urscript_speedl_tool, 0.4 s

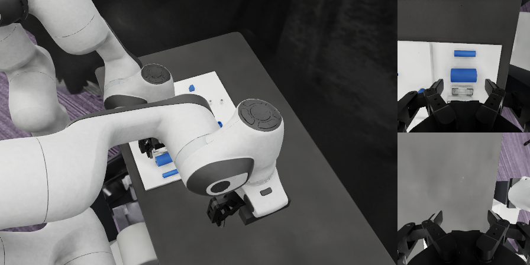R 85 832 399, -2 100 -3, -91 -3 -42, 85. L -108 1070 725, -1 100 0, -92 -1 -40, 78. Camera 1140, 0 80 59, 100 0 0

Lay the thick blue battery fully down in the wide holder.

speedl(in_tool([0.000, 0.000, 0.000, 0.00, 0.00, 0.00]), a=5) # right
rq_move(0) # right
speedl(in_tool([0.002, -0.003, 0.032, 0.01, 0.00, -0.01]), a=5) # left
rq_move(21) # left
